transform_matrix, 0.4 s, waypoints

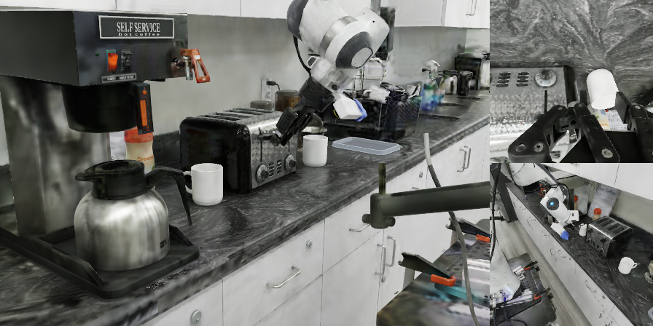R 543 113 165, 54 25 -81, -22 96 15, 40. Camera -142 989 405, 65 -71 -26, -74 -67 0
matrix: -0.815 -0.216 0.537 0.543 -0.091 0.964 0.248 0.113 -0.572 0.153 -0.806 0.165; gripper: 0.040

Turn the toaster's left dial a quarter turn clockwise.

matrix: -0.747 -0.148 0.648 0.574 -0.323 0.933 -0.159 0.072 -0.581 -0.328 -0.744 0.108
